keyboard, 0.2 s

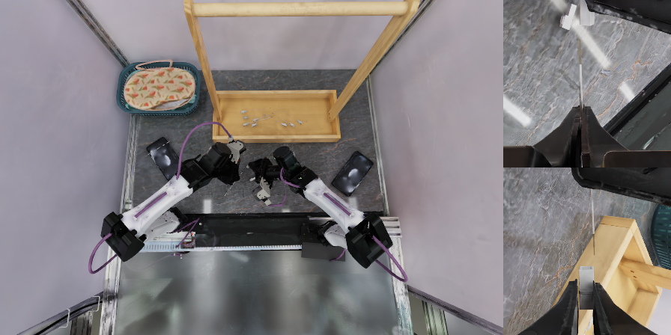R 2 866 192, -85 53 4, -48 -79 39, 8. L -52 865 153, 57 80 19, 75 -40 -53, 0. Camera 1004, 0 98 21, 100 0 0

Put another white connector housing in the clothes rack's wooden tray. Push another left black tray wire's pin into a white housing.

R> a1 r2 w2 i1 x8 L> d1 r1 s1 x1
